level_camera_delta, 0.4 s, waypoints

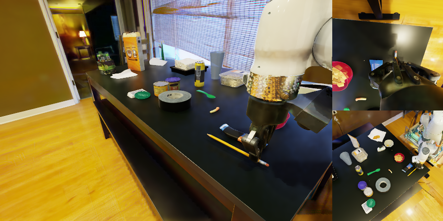R 207 303 310, 0 100 -1, -78 0 -62, 6. Camera 330, -3 45 89, 100 7 0

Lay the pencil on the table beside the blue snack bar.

R489503505501500500494
